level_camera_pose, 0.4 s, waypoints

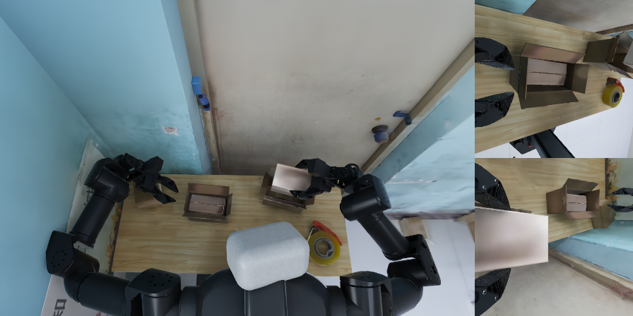R 197 1047 414, -61 74 28, 25 -16 95, 87. L -257 1121 375, 60 78 -20, -10 -17 -98, 37. Camera 1310, -1 90 43, 100 1 0
R549762353439574528525484595087 L436780344560578480490483402037

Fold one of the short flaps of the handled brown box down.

R549767354439574528526485595077 L438786344549585481491483402036
